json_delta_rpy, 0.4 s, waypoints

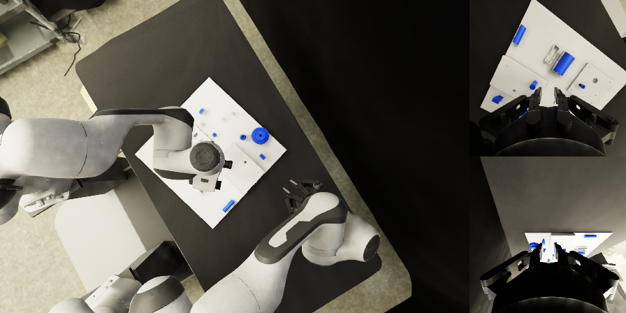R 676 -209 129, -17 57 -81, -96 -27 1, 25. L 504 -5 90, -1 0 -100, -74 67 1, 29. Camera 546 -74 1176, 3 4 -100, 85 -52 0

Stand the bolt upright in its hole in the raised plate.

{"right": {"position": {"x": 0.1, "y": 0.2, "z": -0.1}, "rotation": {"roll": 0.0, "pitch": 0.0, "yaw": -0.1}}, "left": {"position": {"x": -66.4, "y": 64.9, "z": -10.5}, "rotation": {"roll": 0.1, "pitch": -0.4, "yaw": 22.5}}}
